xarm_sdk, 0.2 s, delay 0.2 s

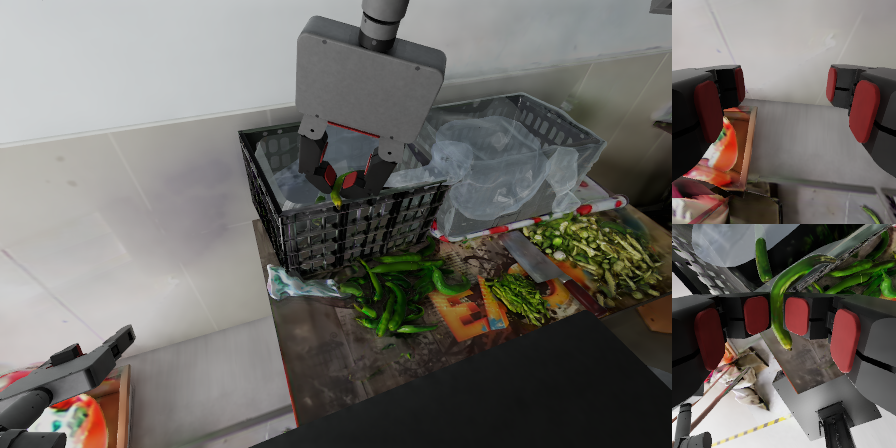R 578 -194 320, 26 3 -96, -54 -82 -18, 3. L 704 437 -129, 74 4 -68, 4 -100 -2, 106. Base. Head -20 46. Camera 133 -20 710, 66 -25 -71, -34 -94 0
right.set_servo_cartesian([578.1, -194.2, 320.3, -169.6, -11.3, -35.6])
right.set_gripper_position(20)
left.set_servo_cartesian([704.2, 437.4, -128.7, -178.1, -47.4, 0.7])
left.set_gripper_position(850)
base.move(0.0, 0.0, 0.0)
head.move(-20.1, 45.7)

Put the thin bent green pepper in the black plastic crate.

right.set_servo_cartesian([683.7, -223.3, 309.3, -168.3, -15.6, -24.0])
right.set_gripper_position(10)
left.set_servo_cartesian([704.3, 437.6, -128.7, -178.0, -47.4, 0.5])
